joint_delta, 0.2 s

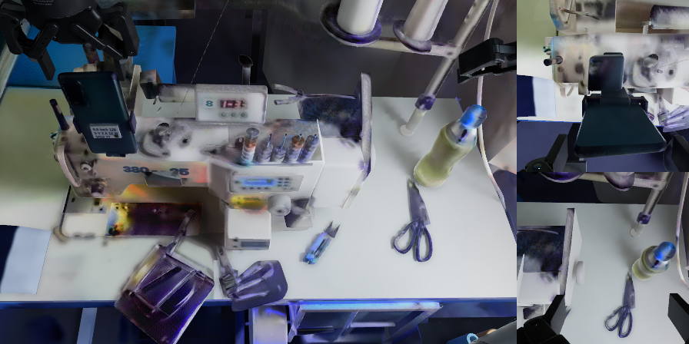R joints -72 -55 -112 -76 81 15, 384 -388 443, 48 -1 -88, 0 -100 2, 88. L joints -94 -80 -89 -102 90 -5, 397 171 425, -1 0 -100, 0 -100 0, 87. Camera -23 -7 825, 55 -9 -83, -6 -100 7

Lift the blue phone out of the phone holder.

L500505475520500500500
